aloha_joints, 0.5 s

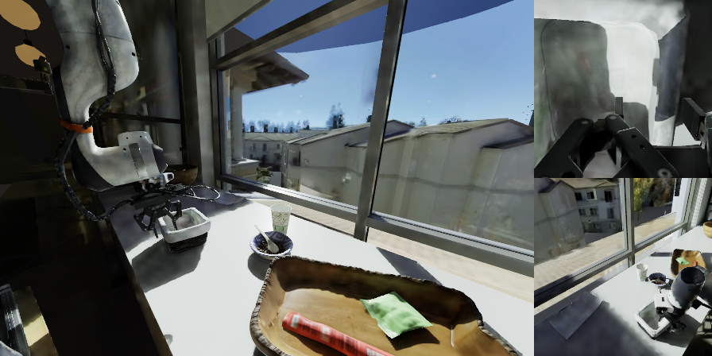R joints 12 13 7 -152 -49 169 -6, 387 177 57, 15 -5 -99, -94 31 -16, 58. Camera 88 -410 388, 84 49 -22, 51 -86 2
[0.210, 0.235, 0.123, -2.647, -0.855, 2.955, -0.097, 0.66]

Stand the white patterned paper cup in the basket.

[0.213, 0.248, 0.120, -2.635, -0.862, 2.953, -0.085, 0.66]
